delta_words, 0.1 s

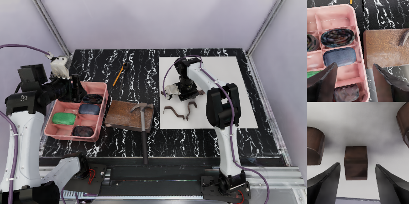R 188 813 530, 8 100 4, -35 -1 94, 52. L -306 594 402, 27 62 74, 96 -12 -25, 53. Camera 852, -1 86 51, 100 1 0

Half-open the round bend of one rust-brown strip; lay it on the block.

R close 3 L right 3 away 2 tipaway 1 cw 1 close 1
